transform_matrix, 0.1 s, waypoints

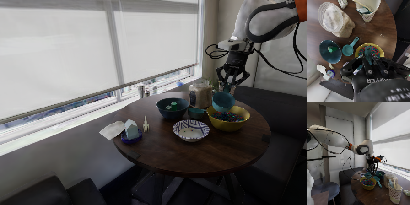R 565 -76 164, 19 1 -98, -93 -33 -18, 21. Camera 296 627 406, 68 -62 -39, -70 -71 -7
matrix: 0.329 -0.925 0.190 0.565 -0.943 -0.332 0.012 -0.076 0.052 -0.183 -0.982 0.164; gripper: 0.021

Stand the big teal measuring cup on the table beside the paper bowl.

matrix: 0.341 -0.926 0.164 0.557 -0.939 -0.344 0.007 -0.068 0.050 -0.156 -0.986 0.177; gripper: 0.000
